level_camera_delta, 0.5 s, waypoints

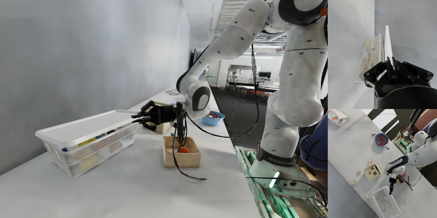R -105 201 513, -92 8 -37, -11 -99 6, 13. Camera 358, 2 29 96, 100 -6 0

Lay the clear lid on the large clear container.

R494495501501501503487
